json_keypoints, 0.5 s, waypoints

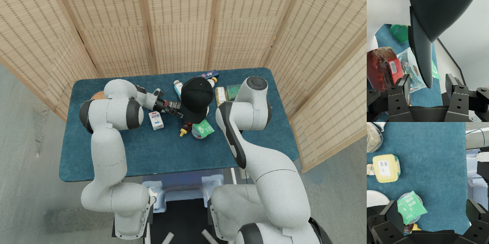R 341 -249 317, 5 0 -100, -100 0 -5, 85. L 488 12 123, -32 -92 -24, -56 -3 83, 45. Camera -124 -7 1225, 46 0 -89, 1 -100 1
{"right": {"points": [334.8, -249.1, 436.7, 392.9, -249.0, 319.3, 288.1, -249.1, 314.4]}, "left": {"points": [525.8, 121.7, 151.9, 469.7, 10.7, 150.1, 506.2, 12.4, 95.8]}}

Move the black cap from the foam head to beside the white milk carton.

{"left": {"points": [519.7, 93.7, 142.5, 471.5, -16.4, 131.6, 484.9, -17.2, 110.2]}}
